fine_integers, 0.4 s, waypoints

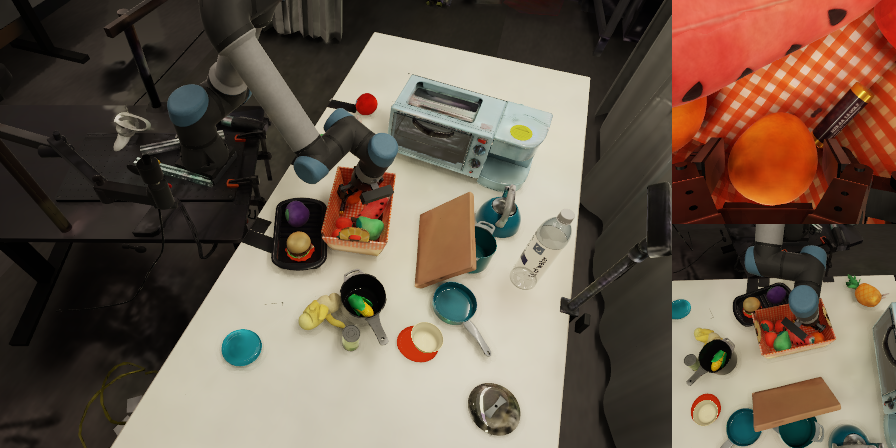R 495 49 41, -30 17 -94, -67 -74 8, 60. Camera 773 -769 1056, -23 55 -80, 92 38 0
49451,4939,4070,-28294,11186,5433,5993

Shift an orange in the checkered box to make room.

49676,4841,4422,-28313,11188,5392,6000
